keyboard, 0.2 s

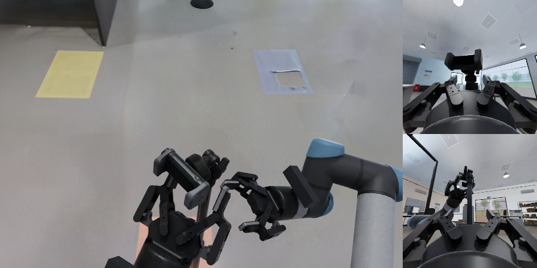R 87 544 280, -82 -49 -30, -34 -1 94, 85. L 16 394 237, 40 -53 75, 87 -5 -49, 68. Camera 1242, 3 76 64, 100 -4 0

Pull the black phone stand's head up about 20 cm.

L> d2 r1 w3 q3 x13
